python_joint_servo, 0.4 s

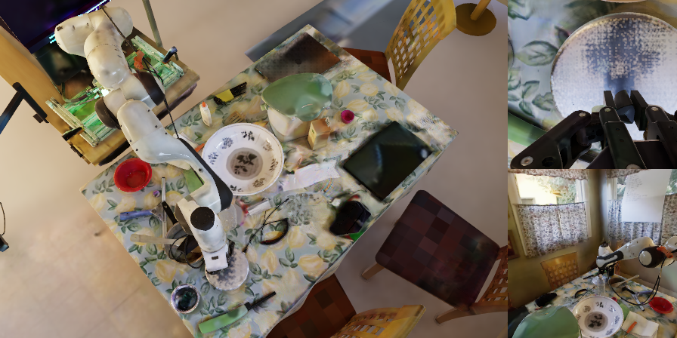R joints -22 79 11 -43 -14 134 -20, 805 -244 64, 21 -6 -98, -14 99 -9, 22. Camera 1058 -374 1369, -29 33 -90, 75 66 0
arm.servo_j([-0.385, 1.370, 0.196, -0.751, -0.250, 2.330, -0.347])
arm.gripper.move(0.022)

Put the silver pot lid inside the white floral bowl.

arm.servo_j([-0.425, 1.081, 0.213, -1.045, -0.252, 2.319, -0.323])
arm.gripper.move(0.000)
